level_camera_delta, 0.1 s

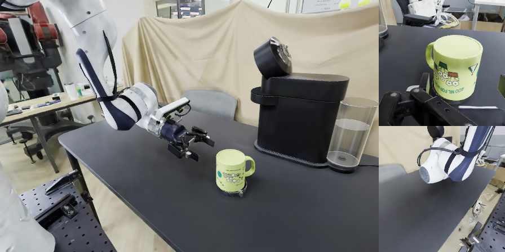R 31 339 538, 78 27 -56, -58 1 -81, 84. Camera 446, -3 42 91, 100 7 0

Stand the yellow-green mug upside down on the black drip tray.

done
